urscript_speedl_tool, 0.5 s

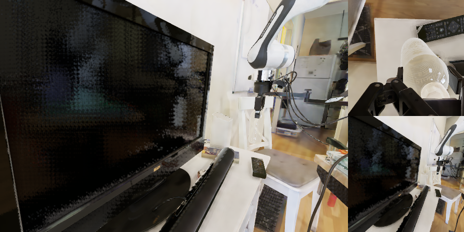R 426 171 828, 1 100 -2, -57 -1 -82, 63. Camera 410, 1 22 98, 100 -4 0

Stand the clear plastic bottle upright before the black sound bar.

speedl(in_tool([0.005, 0.119, 0.009, 0.00, 0.01, -0.01]), a=5)
rq_move(186)
